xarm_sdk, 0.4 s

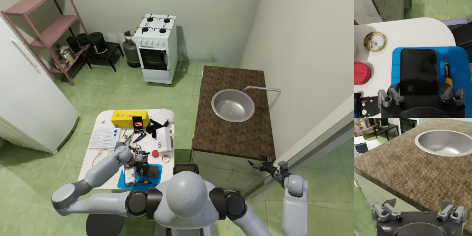R 293 -451 229, 74 31 -60, 37 -93 -1, 90. L 285 266 46, -4 -34 -94, -99 11 0, 81. Camera -145 16 1328, 57 2 -82, -1 -100 -3
right.set_servo_cartesian([292.5, -450.7, 228.6, -178.9, -53.1, 21.1])
right.set_gripper_position(850)
left.set_servo_cartesian([284.8, 265.5, 46.3, 179.8, -20.3, -96.1])
left.set_gripper_position(769)

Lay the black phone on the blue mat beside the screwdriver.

left.set_servo_cartesian([289.1, 264.8, 44.9, 179.7, -20.2, -96.3])
left.set_gripper_position(378)
